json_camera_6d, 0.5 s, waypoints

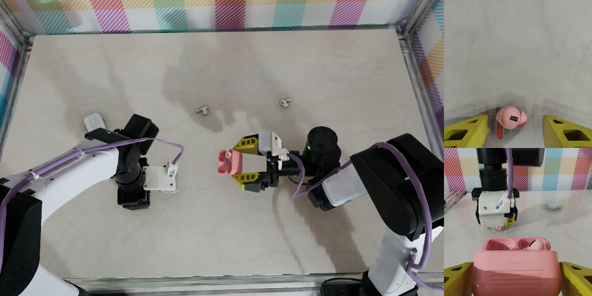R 34 34 765, -100 -1 9, 4 -90 43, 60. L -194 107 828, 0 43 90, 13 89 -43, 39. Camera 812, -1 -42 -91
{"right": {"position": [0.034, 0.034, 0.765], "rotation": [-0.078, -0.431, -0.899, 0.045, -0.902, 0.429], "gripper": 0.060}, "left": {"position": [-0.194, 0.107, 0.828], "rotation": [0.992, -0.115, 0.057, 0.129, 0.894, -0.429], "gripper": 0.039}}

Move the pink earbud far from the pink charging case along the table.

{"right": {"position": [0.034, 0.033, 0.765], "rotation": [-0.077, -0.429, -0.900, 0.045, -0.903, 0.427], "gripper": 0.020}, "left": {"position": [-0.193, 0.105, 0.832], "rotation": [0.991, -0.122, 0.059, 0.135, 0.896, -0.422], "gripper": 0.040}}
